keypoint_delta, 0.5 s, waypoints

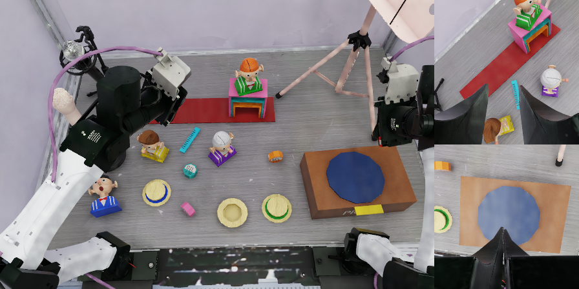R 330 669 398, -12 77 62, 98 0 18, 0. L -115 616 476, 53 35 77, 73 28 -62, 32. Camera 957, -3 87 49, 100 4 0

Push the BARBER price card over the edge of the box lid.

R575587561525554372525555369 L615603558541486452584445456
